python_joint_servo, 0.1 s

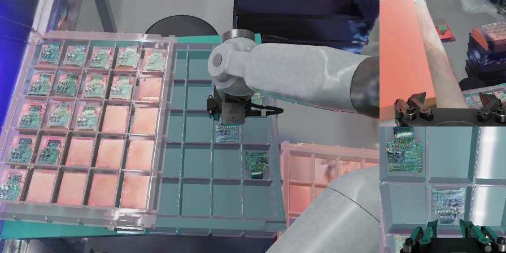R joints 50 44 -113 99 -30 25 -38, 512 -251 24, 23 1 -97, 0 100 0, 38. L joints 35 75 -7 -115 -135 26 33, 416 321 545, 77 -25 -59, -29 -96 2, 89. Camera 7 -195 902, 48 3 -87, 0 -100 -3
right.servo_j([0.876, 0.770, -1.965, 1.723, -0.526, 0.434, -0.668])
right.gripper.move(0.038)
left.servo_j([0.605, 1.302, -0.131, -2.008, -2.363, 0.449, 0.585])
left.gripper.move(0.089)

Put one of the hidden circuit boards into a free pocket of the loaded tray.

right.servo_j([0.863, 0.775, -1.966, 1.718, -0.533, 0.426, -0.663])
right.gripper.move(0.039)
